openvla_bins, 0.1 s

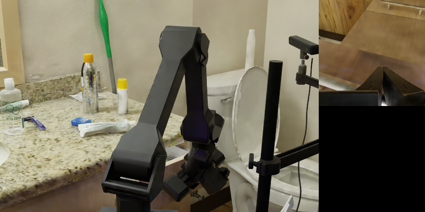R 80 213 1204, -13 63 77, -69 50 -52, 0. Camera 467, 0 -95 -30

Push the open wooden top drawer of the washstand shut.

126 128 131 128 128 128 0
